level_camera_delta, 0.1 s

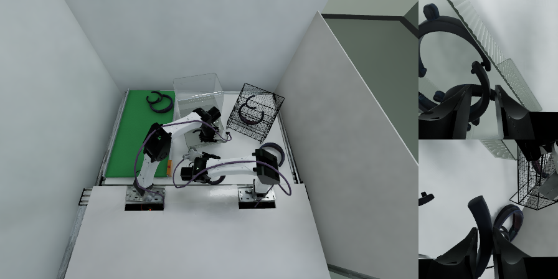R 70 797 312, 19 61 77, 41 -76 50, 14. L 21 871 466, 29 96 -4, -30 5 -95, 24. Camera 964, 3 88 47, 100 -4 0

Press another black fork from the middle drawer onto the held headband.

R500500500500500500486 L497504496499500502499
